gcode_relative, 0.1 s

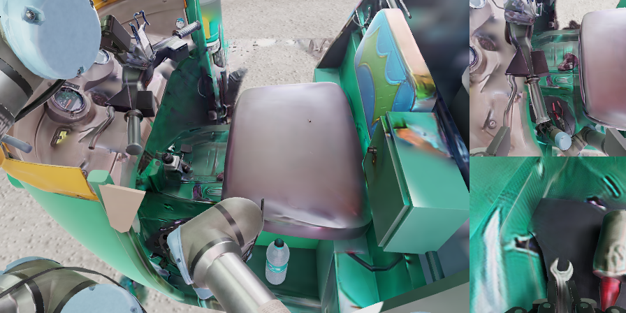R 442 370 -381, 35 45 -82, 80 -60 1, 13. L 372 300 537, 50 1 -87, 0 -100 -1, 87. Camera -122 1 840, 67 10 -74, 9 -99 -5

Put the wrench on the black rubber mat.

T1 G91 G1 X4.7 Y6.2 Z1.4 A-1.2 B-1.7 C1.4 S0.0
T2 G91 G1 X0.0 Y0.0 Z0.0 A0.0 B0.0 C0.0 S87.5
